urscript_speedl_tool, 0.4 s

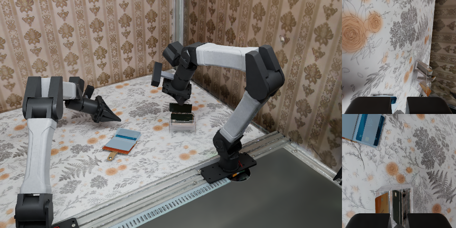R 41 621 1021, -31 89 32, 7 -32 94, 0. L -205 704 1031, 82 49 29, 46 -87 18, 0. Camera 762, 0 55 84, 100 0 0

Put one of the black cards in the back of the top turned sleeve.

speedl(in_tool([0.000, 0.000, 0.000, 0.00, 0.00, 0.00]), a=5) # right
rq_move(255) # right
speedl(in_tool([0.000, 0.000, 0.000, 0.00, 0.00, 0.00]), a=5) # left
rq_move(255) # left
